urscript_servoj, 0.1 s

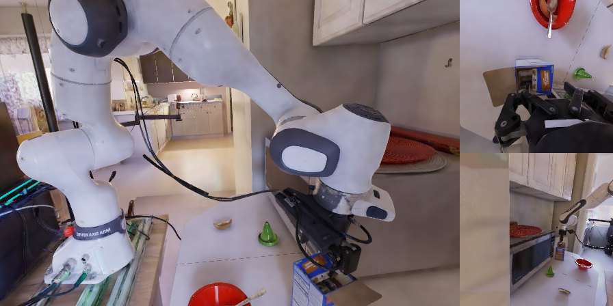R joints -45 24 20 -114 3 129 -42, 534 -215 148, -3 23 -97, -26 94 23, 88. Camera 289 -613 524, 13 95 -28, 99 -15 -3
servoj([-0.7884, 0.4232, 0.3565, -1.9895, 0.0573, 2.2513, -0.7381])
rq_move(1)

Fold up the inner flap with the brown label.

servoj([-0.7758, 0.4567, 0.3459, -2.0156, 0.0382, 2.3350, -0.7180])
